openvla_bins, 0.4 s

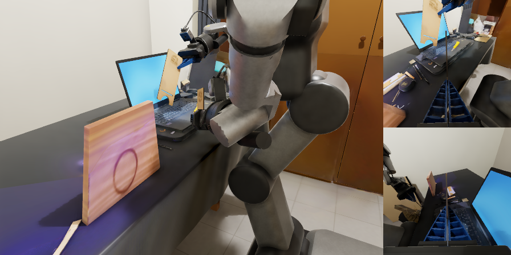R -51 -239 1016, -52 60 -61, -80 -8 60, 3. L 41 -15 785, -24 -2 97, 97 0 24, 2. Camera 402, 0 -92 -38

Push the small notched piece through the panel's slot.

128 128 128 128 128 128 0 108 113 152 105 137 76 0
